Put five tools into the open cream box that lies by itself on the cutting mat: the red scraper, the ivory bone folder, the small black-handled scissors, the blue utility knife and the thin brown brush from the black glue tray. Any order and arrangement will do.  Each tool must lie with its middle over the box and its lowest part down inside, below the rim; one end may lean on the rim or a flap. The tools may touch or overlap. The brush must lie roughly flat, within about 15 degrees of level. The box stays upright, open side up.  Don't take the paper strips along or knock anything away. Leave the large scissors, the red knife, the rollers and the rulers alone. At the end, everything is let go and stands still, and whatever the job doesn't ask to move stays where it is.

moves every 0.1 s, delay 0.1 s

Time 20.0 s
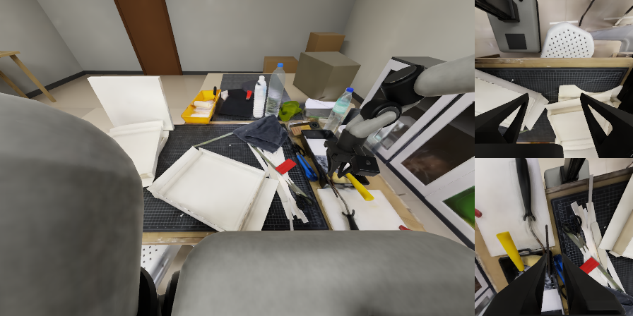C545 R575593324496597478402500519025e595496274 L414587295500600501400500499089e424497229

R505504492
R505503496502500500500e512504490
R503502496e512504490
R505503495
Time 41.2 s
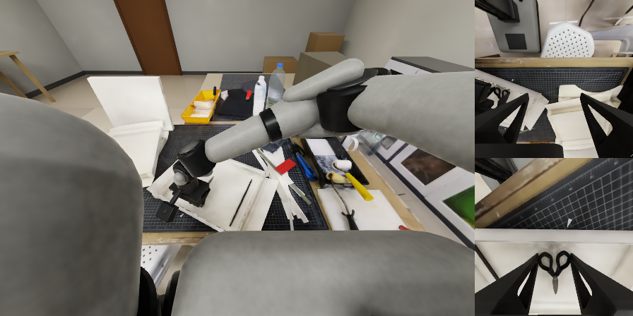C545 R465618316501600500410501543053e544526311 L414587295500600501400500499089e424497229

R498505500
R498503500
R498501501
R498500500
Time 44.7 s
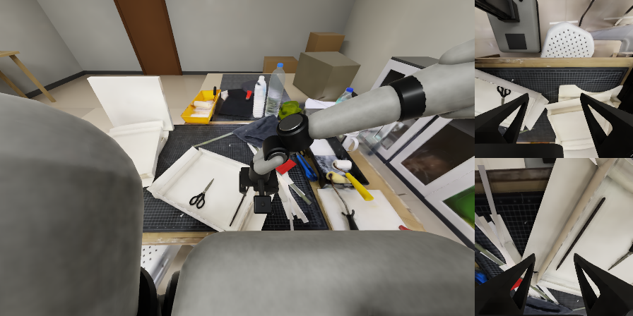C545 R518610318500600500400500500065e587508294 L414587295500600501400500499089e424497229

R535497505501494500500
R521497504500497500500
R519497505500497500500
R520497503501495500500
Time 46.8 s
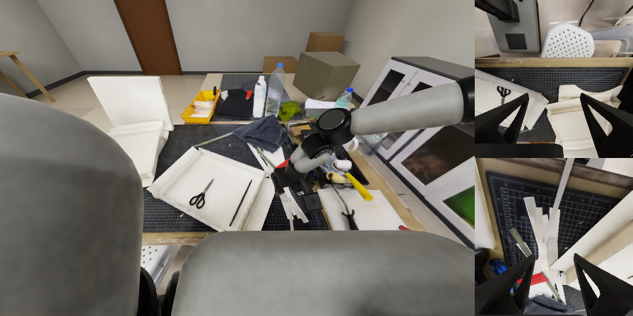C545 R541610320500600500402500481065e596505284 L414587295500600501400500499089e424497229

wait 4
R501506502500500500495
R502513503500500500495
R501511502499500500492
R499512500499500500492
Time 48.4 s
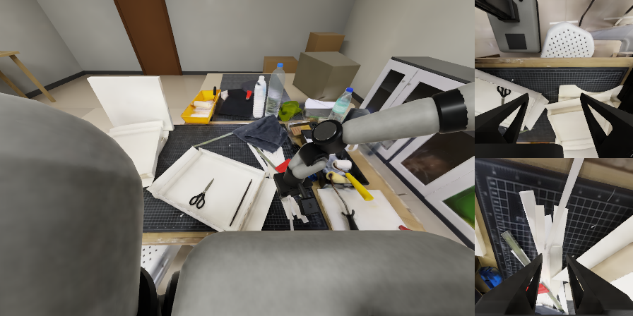C545 R543618321500600501402500480040e596509287 L414587295500600501400500499089e424497229

R498506501
R499505500
R499503500
R499502500
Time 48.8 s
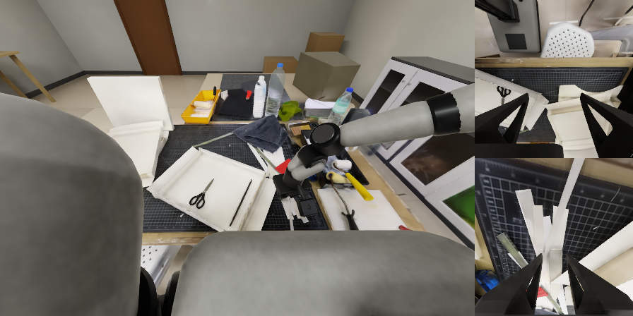C545 R543620321500600500402500480040e596510288 L414587295500600501400500499089e424497229

R498501500
R498501500
R498501500
hold
hold
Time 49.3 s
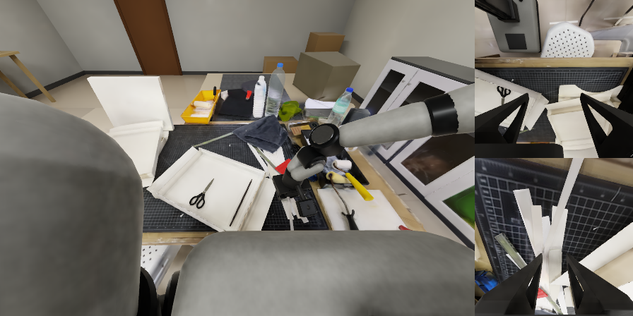C545 R542620321500600500402500480040e596510289 L414587295500600501400500499089e424497229

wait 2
R500501500500500500495
R501502500500500500495
R501501500500500500492
R500499500500500500492
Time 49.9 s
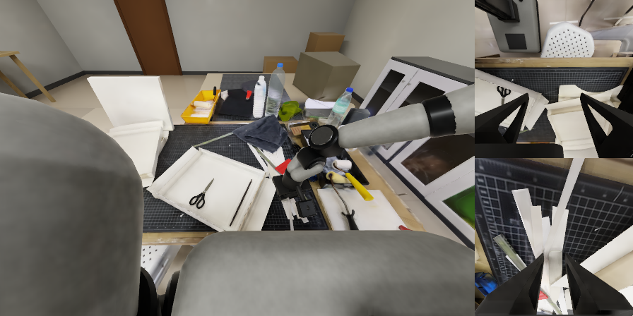C545 R543621321500600500402500480033e596511289 L414587295500600501400500499089e424497229

R500499500500500500492
R499499500500500500492
R499499500500500500492
R499499500500500500492
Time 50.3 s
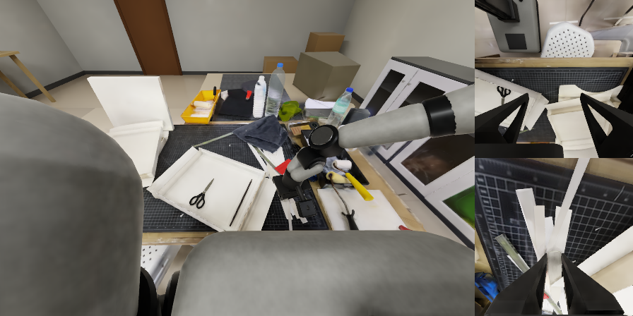C545 R543621322500600500402500480023e596511289 L414587295500600501400500499089e424497229

R500499500500500500495
R500499500500500500495
R501497494500500500506
R504496488
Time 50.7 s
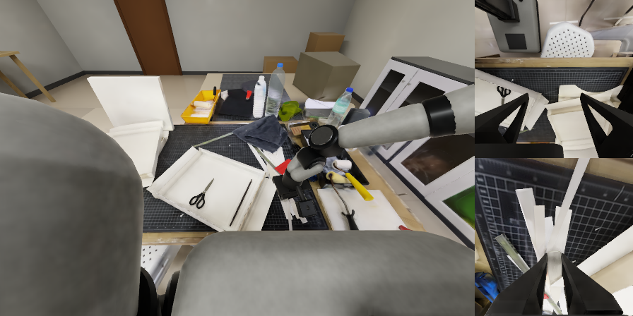C545 R543621322500600501402500480023e596510288 L414587295500600501400500499089e424497229

R509496482
R513497480
R516497480
R516497482
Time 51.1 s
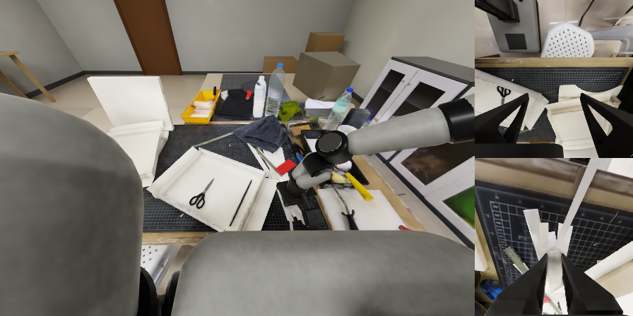C545 R546621315500600500402500480023e598509285 L414587295500600501400500499089e424497229

R517496484
R516495485
R506472492
R496449499
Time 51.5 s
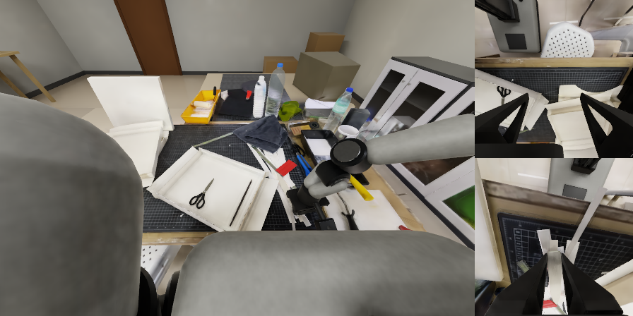C545 R551619306500600498402500481023e601505277 L414587295500600501400500499089e424497229

R481454507502503500500
R474472506502507500500
R479488498500504500500e499499503
R477494498500504500500e498502509
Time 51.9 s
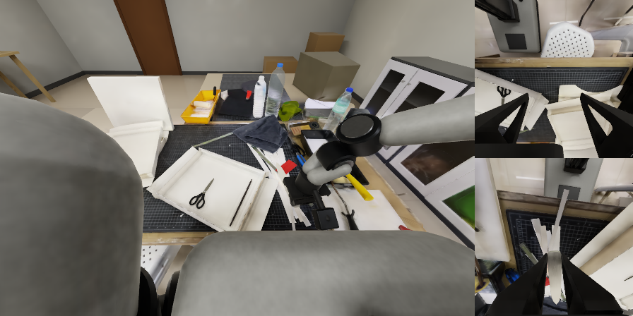C545 R544606308500600500401500486023e600500273 L414587295500600501400500499089e424497229

R471497502501508500500
R464498498500507500500
R462497497499507500500
R463498498499507500500
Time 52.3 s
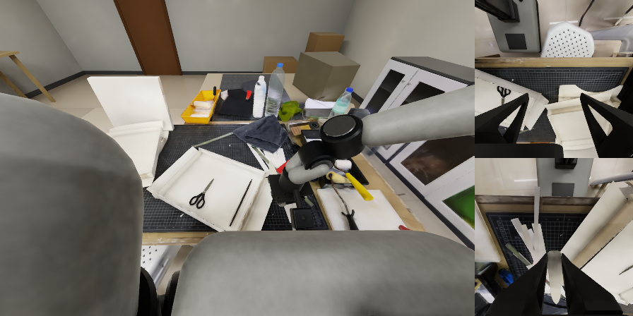C545 R533605309500600501400500498023e597502280 L414587295500600501400500499089e424497229

R464498498500507500500
R464498497500507500500
R463498497499507500500
R463498497499507500500
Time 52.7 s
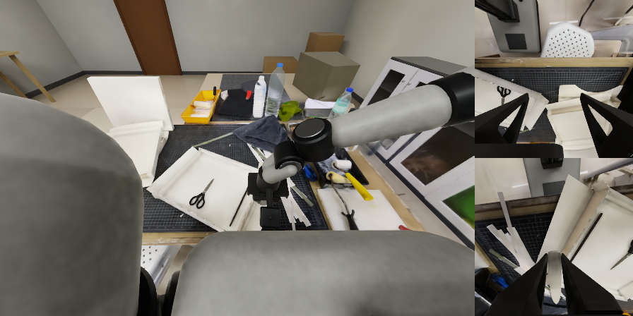C545 R518605310501600501401500510023e590505289 L414587295500600501400500499089e424497229

R464498497500507500500
R465498498500508500500
R465498500500508500500
R465498500500508500500
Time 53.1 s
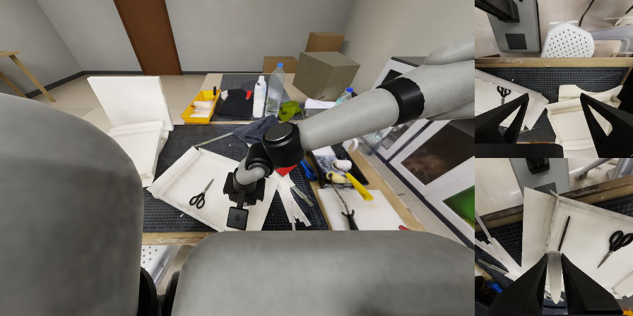C545 R502605309500600501403500524023e580509299 L414587295500600501400500499089e424497229

R464498499499508500500
R464498498499507500500
R464498498500507500500
R465502498500508500500
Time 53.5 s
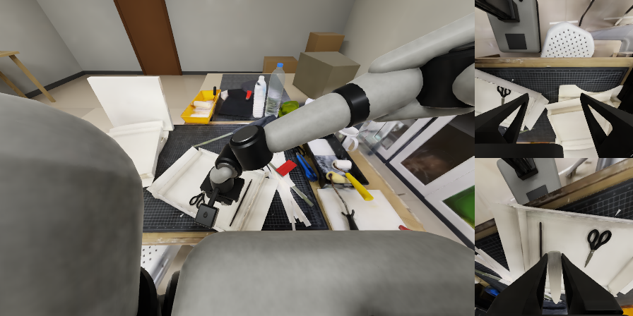C545 R490606309501600501406500534023e569514306 L414587295500600501400500499089e424497229

R465505498499508500500
R474514497499504500500
R483517497
R490517499500501500500e490517505
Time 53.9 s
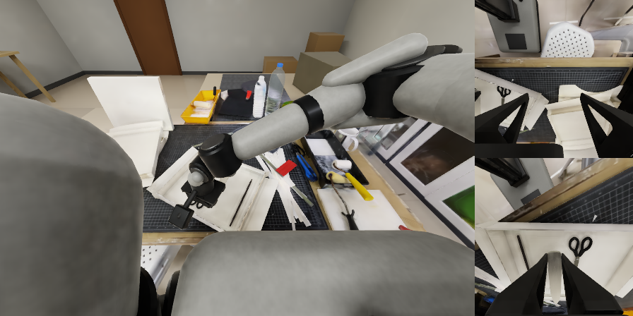C545 R478610309501600500409501542023e558520310 L414587295500600501400500499089e424497229

R494508501e496511503
R498507500
R501509500
R501510502
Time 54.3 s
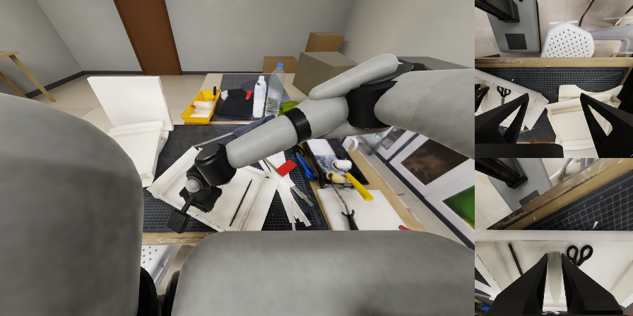C545 R476615309501600500410501543023e555525311 L414587295500600501400500499089e424497229

R499507501
R498505502
R499504502
R499504502
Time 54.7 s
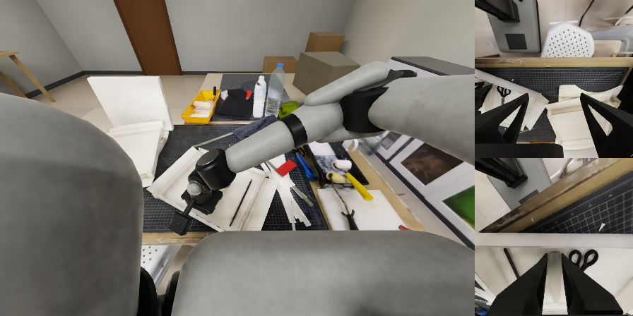C545 R476618309501600500410501543023e554528311 L414587295500600501400500499089e424497229

R500504501
R500504501
R499503501
R499500502
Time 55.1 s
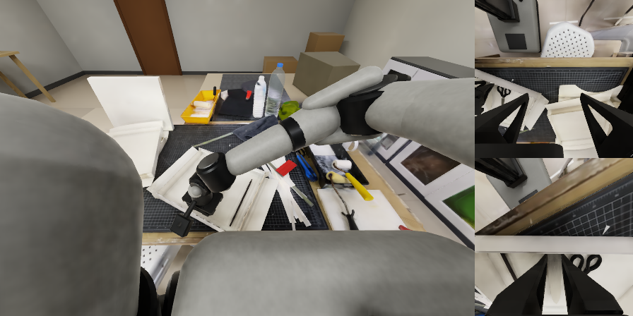C545 R476620309501600500410501543023e554529312 L414587295500600501400500499089e424497229

R499498502
R500498502
R500498502
R500498502
R500498502
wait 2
R500499500500500500535
R500499500500499500535
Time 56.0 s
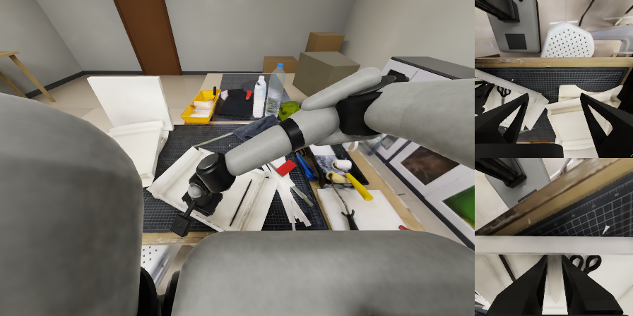C545 R476620309501600500410501543035e554529312 L414587295500600501400500499089e424497229

R500499500500500500523
hold
hold
hold
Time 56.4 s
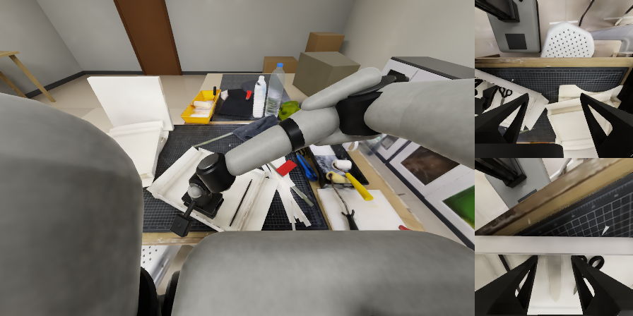C545 R476620309501600500410501543056e555528311 L414587295500600501400500499089e424497229

hold
R505477503
R509455506
R520460515500502500500
R531482519500504499500
